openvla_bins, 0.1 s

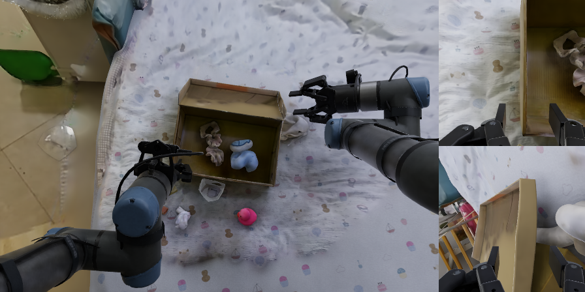R 212 -121 949, -87 2 49, 31 80 51, 53. L -128 43 875, 6 -25 97, 99 13 -3, 46. Camera 921, 0 -47 -88

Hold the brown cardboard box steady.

125 128 130 127 128 128 157 128 127 133 127 128 128 105
